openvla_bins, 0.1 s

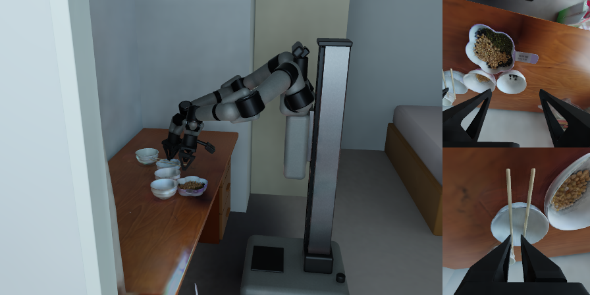R -244 48 2084, -21 88 42, -47 29 -83, 17. L -151 67 1813, -21 92 33, 2 35 -94, 88. Camera 845, 0 -94 -34

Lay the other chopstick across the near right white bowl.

134 112 126 128 128 128 62 128 128 128 128 128 128 255
